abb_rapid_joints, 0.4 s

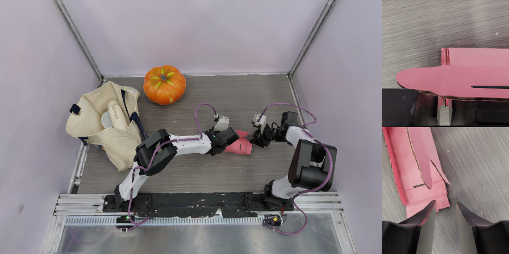R joints -15 86 42 -29 -51 -72, 288 -271 58, 38 70 -61, 89 -45 4, 30. L joints -63 125 87 -22 -35 -43, 290 -99 24, 69 -10 -72, -17 -98 -2, 9. Camera -168 12 962, 50 1 -87, -1 -100 -2
T_ROB_R: MoveAbsJ [-15.5,85.7,41.8,-29.4,-50.8,-72.0], vmax, fine, tool0;
T_ROB_R: g_MoveTo 29.6;
T_ROB_L: MoveAbsJ [-62.6,125.1,86.9,-22.0,-34.7,-43.2], vmax, fine, tool0;
T_ROB_L: g_MoveTo 9.1;

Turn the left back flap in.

T_ROB_R: MoveAbsJ [-15.3,90.8,49.2,-45.4,-55.6,-101.2], vmax, fine, tool0;
T_ROB_R: g_MoveTo 30.0;
T_ROB_L: g_MoveTo 7.8;
